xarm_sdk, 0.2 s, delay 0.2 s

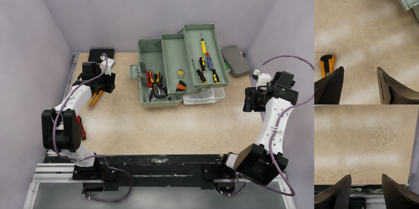R 236 -409 216, 48 0 -88, 0 -100 0, 46. L 425 263 133, 68 -27 -69, -39 -92 -2, 53. Camera -161 15 972, 48 -1 -88, -1 -100 0
right.set_servo_cartesian([236.0, -408.9, 216.2, -179.9, -28.6, -0.1])
right.set_gripper_position(425)
left.set_servo_cartesian([424.9, 263.4, 132.9, -178.1, -46.7, -24.2])
left.set_gripper_position(484)

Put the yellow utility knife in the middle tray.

right.set_servo_cartesian([236.1, -408.8, 216.3, -179.9, -28.6, 0.0])
right.set_gripper_position(436)
left.set_servo_cartesian([419.3, 312.1, 106.7, -180.0, -49.3, -24.6])
left.set_gripper_position(490)
